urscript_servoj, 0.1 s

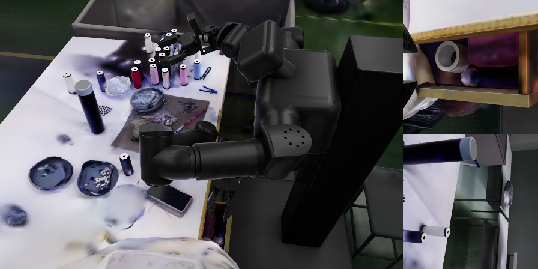R joints 5 -10 -34 -148 -7 66 43, 480 -339 485, 92 27 -29, 28 -96 0, 108. L joints -107 22 -134 -140 151 61 73, 140 226 286, 8 45 -89, -100 2 -8, 33. Camera 114 755 1325, 10 -64 -76, -99 -16 0
servoj([0.0894, -0.1825, -0.5881, -2.5864, -0.1275, 1.1552, 0.7568]) # right
rq_move(0) # right
servoj([-1.8704, 0.3915, -2.3429, -2.4426, 2.6339, 1.0621, 1.2684]) # left
rq_move(176) # left

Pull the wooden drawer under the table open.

servoj([-1.8333, 0.3915, -2.3531, -2.4147, 2.5870, 1.0865, 1.2502]) # left
rq_move(178) # left
